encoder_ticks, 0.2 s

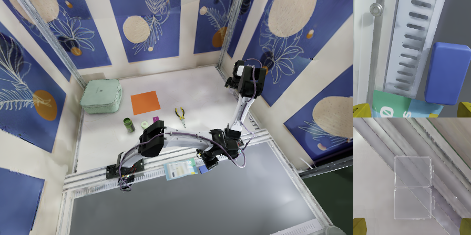R joints -27 113 81 -36 6 14, 396 -528 47, 28 -26 -92, -66 -75 1, 63. L joints -102 127 112 -74 -3 -24, -79 -121 68, 5 0 -100, -97 -23 -4, 59. Camera -272 89 813, 55 -14 -83, -25 -97 1
1741,3328,2964,1644,2112,2208,63,893,3496,3318,1202,2014,1775,59

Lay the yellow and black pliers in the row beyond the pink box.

1741,3325,2964,1643,2112,2209,64,875,3514,3347,1188,2043,1817,61
